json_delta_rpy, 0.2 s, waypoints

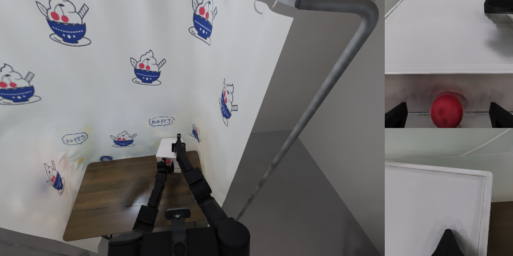R 711 22 238, 74 15 -66, 5 -99 -16, 0. L 595 101 191, 92 -18 -34, -19 -98 0, 76. Camera -95 -44 1276, 69 -5 -72, -8 -100 -1

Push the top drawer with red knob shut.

{"right": {"position": {"x": -3.5, "y": 2.4, "z": 11.2}, "rotation": {"roll": 2.5, "pitch": 1.3, "yaw": -1.7}}, "left": {"position": {"x": -40.2, "y": 8.1, "z": -1.3}, "rotation": {"roll": 0.4, "pitch": 1.5, "yaw": -0.1}, "grip": 0.78}}
